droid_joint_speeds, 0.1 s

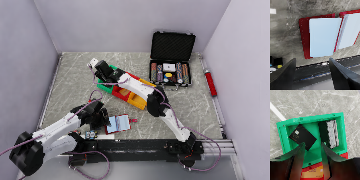R joints 53 143 134 -35 18 -14, 423 167 131, 67 38 -64, 71 -59 38, 34. L joints -37 57 27 -41 6 -51, 120 166 47, 22 -29 -93, 20 -92 33, 66. Camera -178 11 960, 51 -3 -86, -1 -100 2

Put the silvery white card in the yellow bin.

[-0.02, 0.00, 0.44, -0.44, -0.02, -0.10, 0.60, 0.02, 0.00, -0.06, 0.03, 0.03, 0.00, 0.21]
